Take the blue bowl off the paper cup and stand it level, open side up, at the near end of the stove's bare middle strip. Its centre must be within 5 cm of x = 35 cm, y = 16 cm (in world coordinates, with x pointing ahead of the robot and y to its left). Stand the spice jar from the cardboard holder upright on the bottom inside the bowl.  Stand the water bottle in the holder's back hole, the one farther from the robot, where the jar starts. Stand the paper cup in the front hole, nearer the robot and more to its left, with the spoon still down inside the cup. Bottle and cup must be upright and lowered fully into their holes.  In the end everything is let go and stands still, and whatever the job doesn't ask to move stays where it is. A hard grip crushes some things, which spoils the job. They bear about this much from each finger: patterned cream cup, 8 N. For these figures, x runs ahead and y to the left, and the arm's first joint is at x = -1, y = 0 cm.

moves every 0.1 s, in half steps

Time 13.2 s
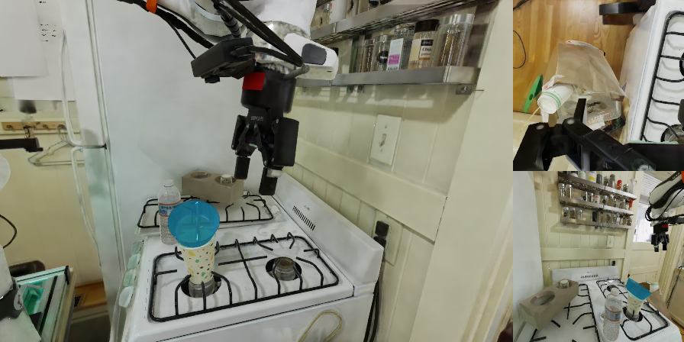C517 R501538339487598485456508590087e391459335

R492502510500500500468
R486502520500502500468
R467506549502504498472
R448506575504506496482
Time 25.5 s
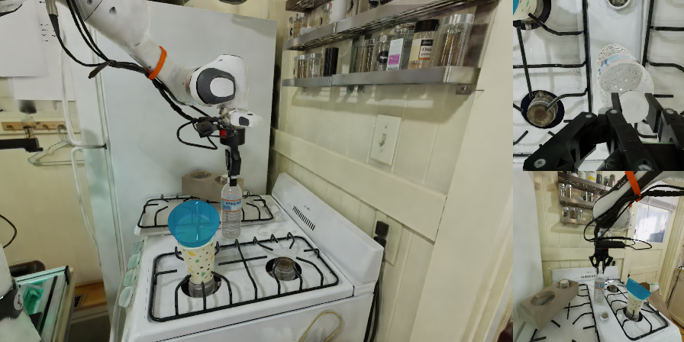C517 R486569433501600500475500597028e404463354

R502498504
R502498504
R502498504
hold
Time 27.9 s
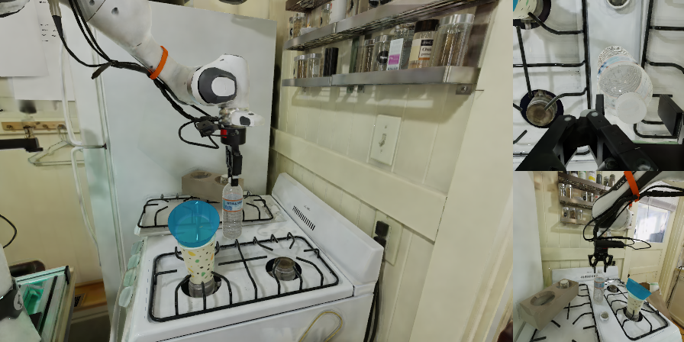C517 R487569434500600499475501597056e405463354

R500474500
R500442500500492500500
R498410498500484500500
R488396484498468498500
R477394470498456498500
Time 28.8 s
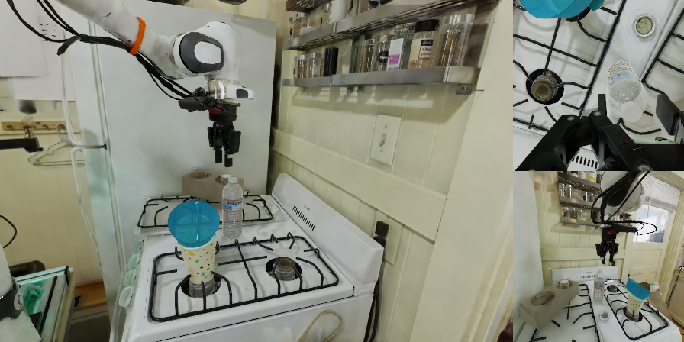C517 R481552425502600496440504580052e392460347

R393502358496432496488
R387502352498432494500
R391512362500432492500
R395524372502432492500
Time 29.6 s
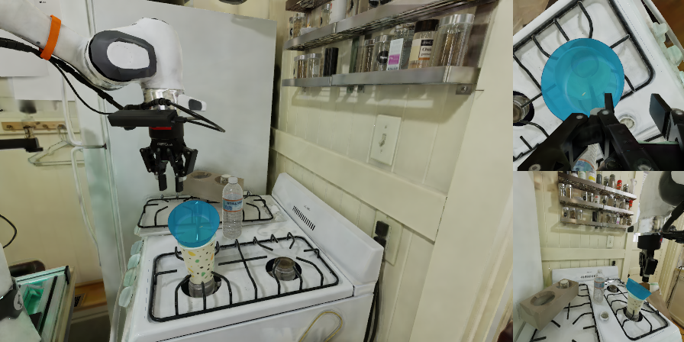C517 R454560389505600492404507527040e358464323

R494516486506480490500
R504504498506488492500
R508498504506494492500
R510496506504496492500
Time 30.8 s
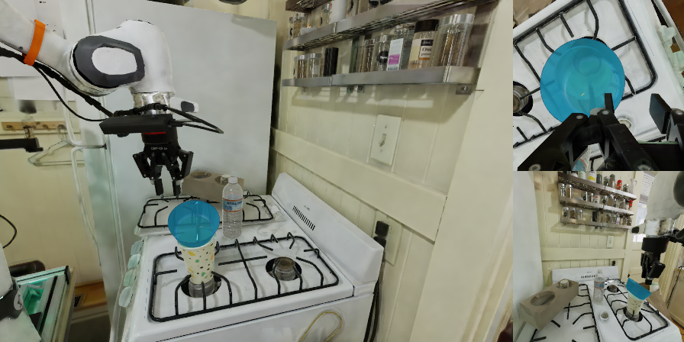C517 R453561388510599495403510520040e355466319

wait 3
R502510500
R504520500
R504544500
R506564500
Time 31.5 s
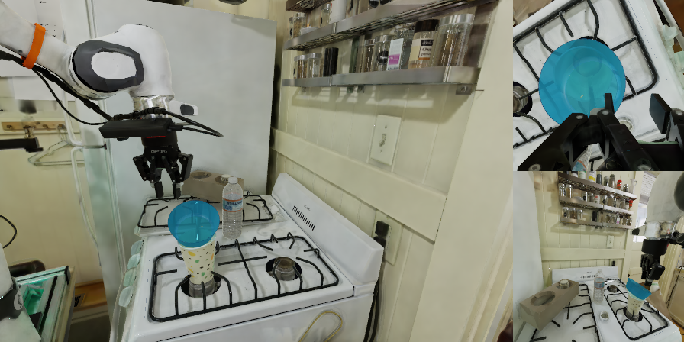C517 R453564388510599496403511520040e355466319

R508574500
R508578498
R510568500
R510556500
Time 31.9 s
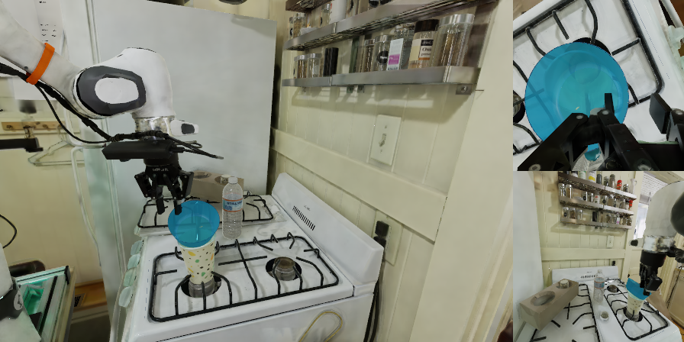C517 R454574388510599496403511520040e359464322

R510540500
R510528498
R508516498
R508510498
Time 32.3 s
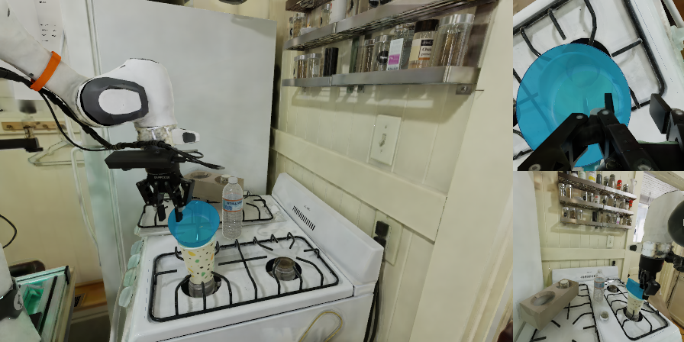C517 R454578388510599496403511520040e361463323

R508506498
R508506498
R508506498
R508506496
R506504496
R506502498
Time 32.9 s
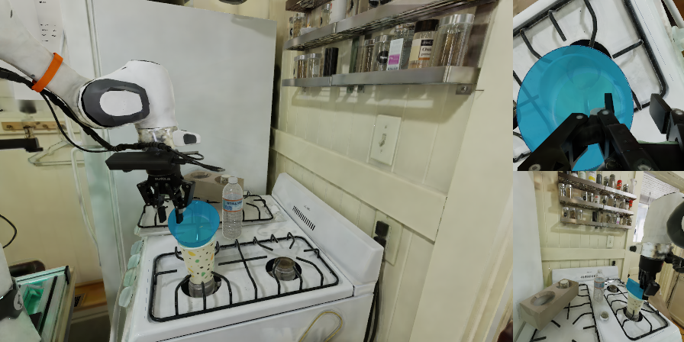C517 R454578388510599495403510521040e362463324

R504500500
R504498502
R502496504
R502496504
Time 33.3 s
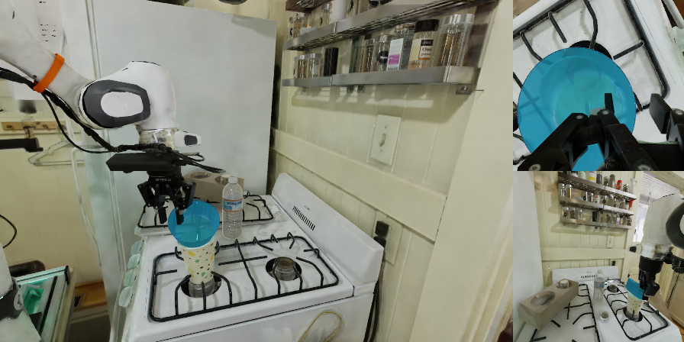C517 R455579387509599495403510521040e362463325

R502496504
hold
hold
hold
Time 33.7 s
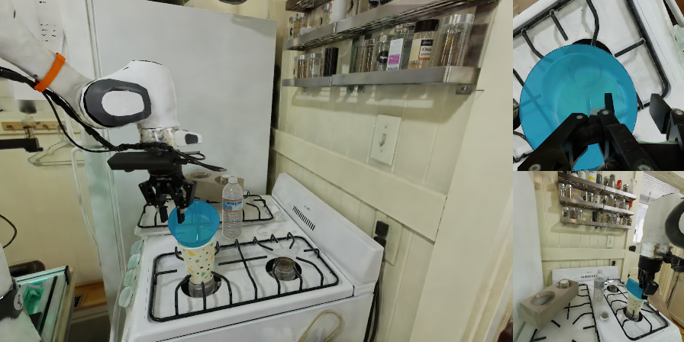C517 R455578388510599495403511521040e362463325

hold
R498500498500500502460
R498500498500500502460
R498500498500500502464
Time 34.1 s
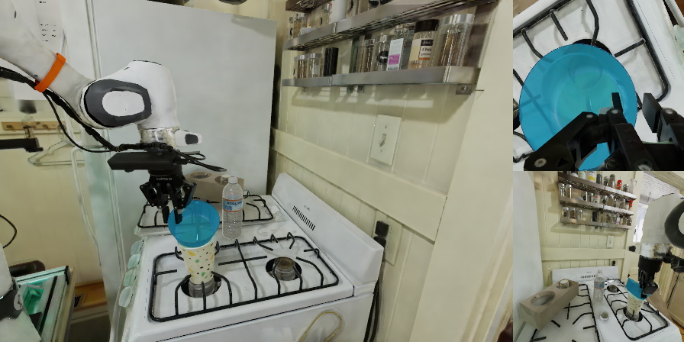C517 R455579388510599495403510521022e362462325

R498500498500500502474
R498498498500500502484
R498498498500500502494
hold
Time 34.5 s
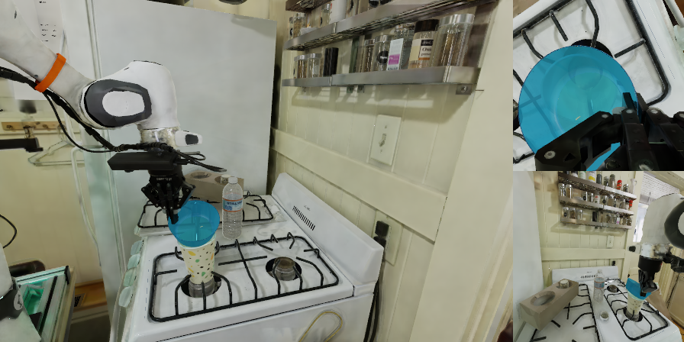C517 R455579388510599495403510521005e363462325

hold
hold
hold
hold
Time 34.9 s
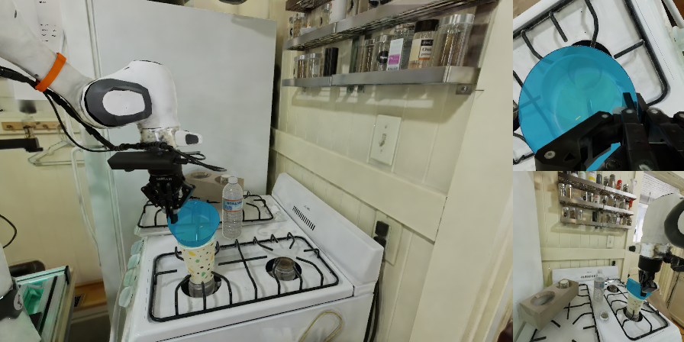C517 R455578388509599495403510521005e363462325

hold
hold
R498488500
R498478500
R492454496498500498496
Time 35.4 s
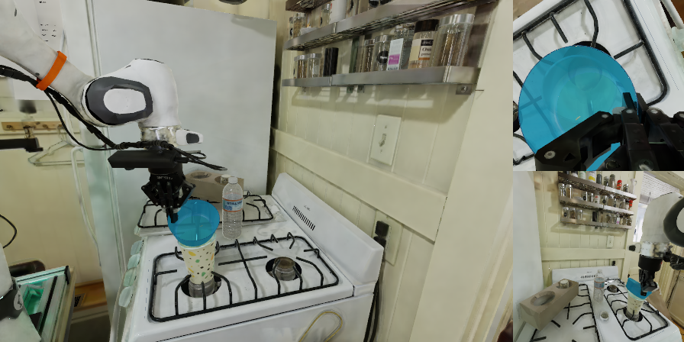C517 R455577387508599494403509522005e362463324

R484434492
R460412491492498496496
R440398491486498494496
R416396508484498492496
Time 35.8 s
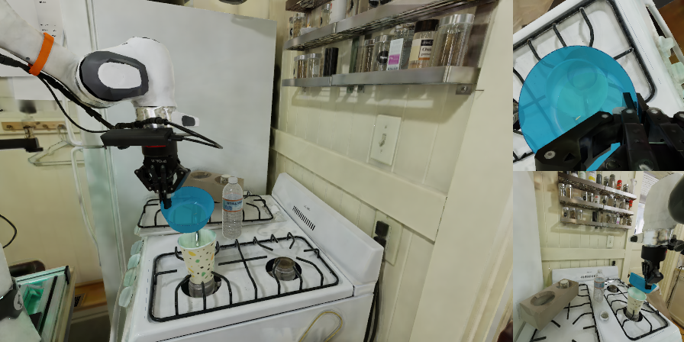C517 R451566386507599489403509520005e356465321

R402400520482500488496
R403432542480500488496
R407462556480502488496
R420516580478502490496
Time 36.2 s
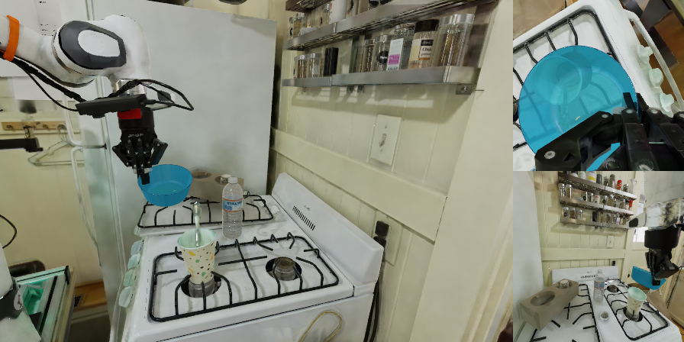C517 R437555391512597479403516517005e350469318

R430556600476504493496
R442596615474504495496
R453624627474504499496
R467648625476504499496
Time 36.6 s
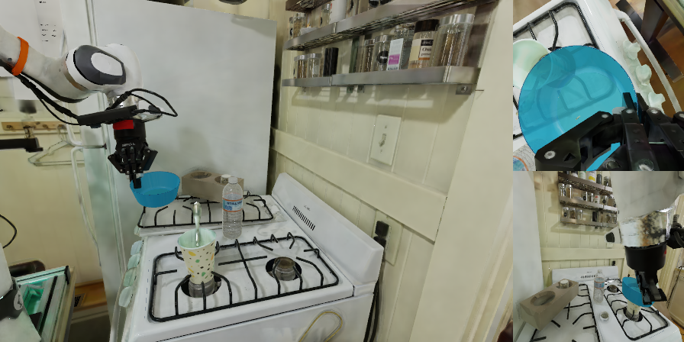C517 R427566405516593467404522515005e359464329

R480662614474504497496
R492662590476504497496
R496660572480504498496
R497642552484504500496
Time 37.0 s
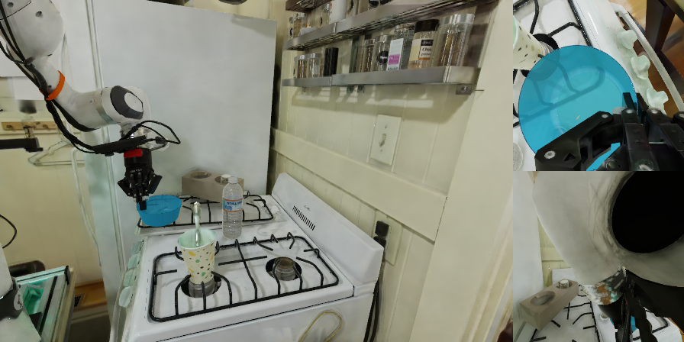C517 R425587414518587454404526512005e380460350

R499626538488502500496
R499604530
R497590526
R496566522
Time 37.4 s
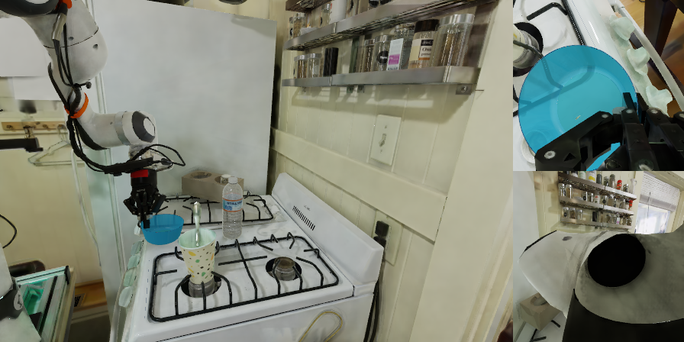C517 R425600416516584449404525512005e396464362

R496550518506500496496
R498530516506500496496
R500518514506500494496
R500512514506500494496
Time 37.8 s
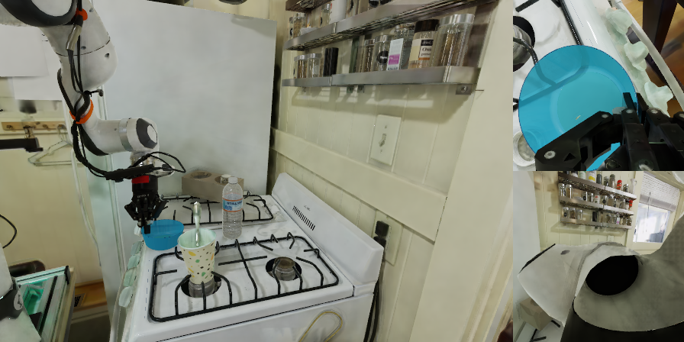C517 R425605417515584448404525512005e401466365

R500510512506498494496
R498510512506498496496
R498510510506498496496
R496510508504498496496
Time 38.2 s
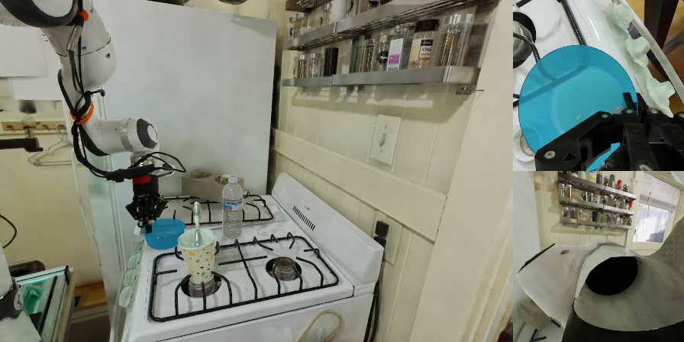C517 R425606418516585450404526512005e401466365

R496508504
R494506500
R496502498
R498500496
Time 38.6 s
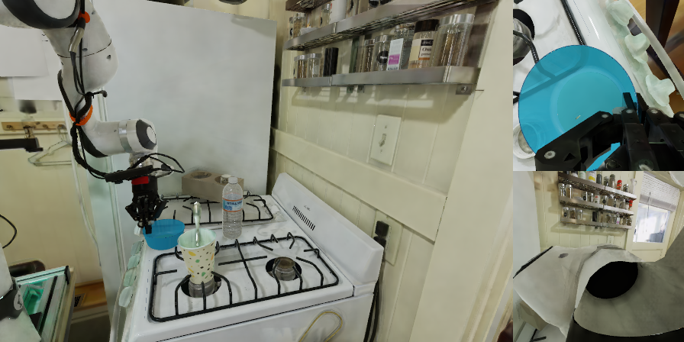C517 R425607419518585450405527512005e401466366

hold
hold
hold
R500500498502500500526
R500500498502500500526
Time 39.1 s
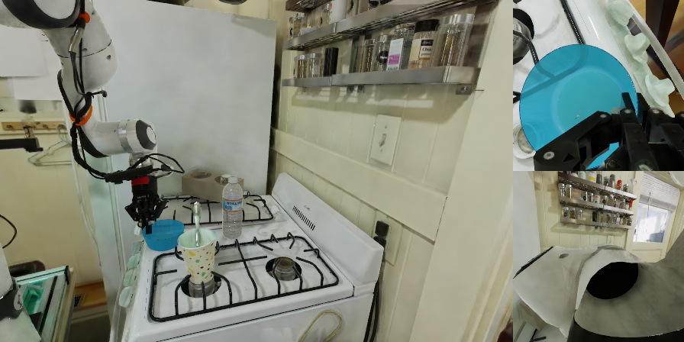C517 R425607419518585450404527512012e401466366

R500498498500500500523
R502496496500500500513
R502494498
R502494498
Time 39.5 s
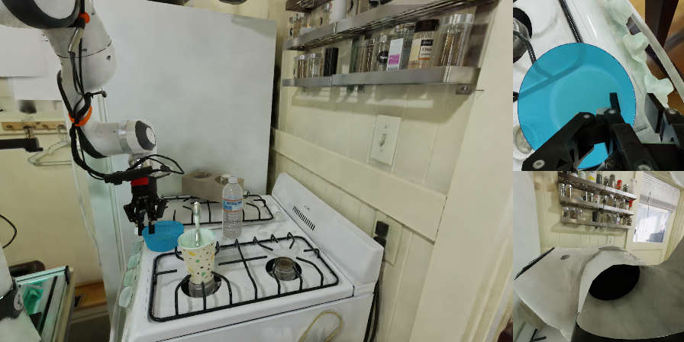C517 R424607419518585451404527512030e401466366

R502494498
R502496498
R500496498
hold
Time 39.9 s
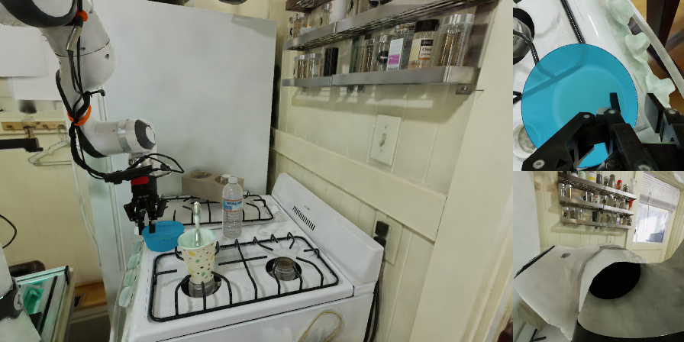C517 R425607419518585451405527512030e401466366

hold
hold
R496490504
R494480510
R493452530
